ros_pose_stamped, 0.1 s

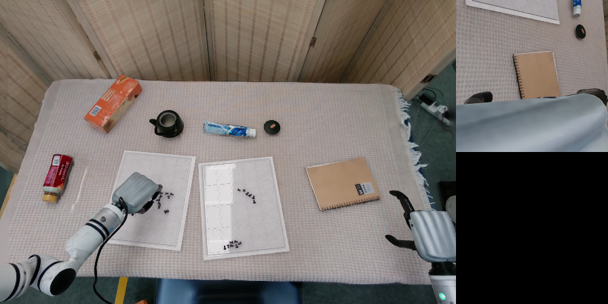R 332 -424 196, 49 42 -77, 85 -5 52, 103, tips -17 69 145, -20 159 147, -29 79 93, -42 84 75, -56 85 63. L 411 213 99, -10 -25 -96, 87 -49 4, 7, tips 5 100 110, 25 112 140, 24 81 82, 39 86 72, 57 83 68. Camera 208 -20 875, 42 1 -91, -2 -100 -2
right_pose: {position: {x: 0.3321, y: -0.4244, z: 0.1961}, orientation: {x: 0.639, y: 0.690, z: 0.339, w: 0.038}}
right_gripper: {position: 0.1030}
right_thumb: {thumb_x: -0.0175, thumb_y: 0.0688, thumb_z: 0.1445}
right_index: {index_x: -0.0196, index_y: 0.1593, index_z: 0.1466}
right_middle: {middle_x: -0.0290, middle_y: 0.0792, middle_z: 0.0931}
right_ring: {ring_x: -0.0419, ring_y: 0.0841, ring_z: 0.0753}
right_little: {little_x: -0.0564, little_y: 0.0853, little_z: 0.0632}
left_pose: {position: {x: 0.4111, y: 0.2133, z: 0.0989}, orientation: {x: 0.857, y: 0.497, z: -0.108, w: 0.086}}
left_gripper: {position: 0.0071}
left_thumb: {thumb_x: 0.0047, thumb_y: 0.0997, thumb_z: 0.1100}
left_index: {index_x: 0.0246, index_y: 0.1122, index_z: 0.1400}
left_middle: {middle_x: 0.0235, middle_y: 0.0806, middle_z: 0.0821}
left_ring: {ring_x: 0.0391, ring_y: 0.0859, ring_z: 0.0723}
left_little: {little_x: 0.0573, little_y: 0.0830, little_z: 0.0678}

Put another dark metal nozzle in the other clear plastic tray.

right_thumb: {thumb_x: -0.0174, thumb_y: 0.0688, thumb_z: 0.1445}
right_middle: {middle_x: -0.0289, middle_y: 0.0792, middle_z: 0.0930}
left_pose: {position: {x: 0.4123, y: 0.1728, z: 0.1077}, orientation: {x: 0.865, y: 0.483, z: -0.106, w: 0.087}}
left_gripper: {position: 0.0020}
left_thumb: {thumb_x: 0.0048, thumb_y: 0.0996, thumb_z: 0.1104}
left_index: {index_x: 0.0246, index_y: 0.1123, index_z: 0.1400}
left_little: {little_x: 0.0572, little_y: 0.0830, little_z: 0.0678}
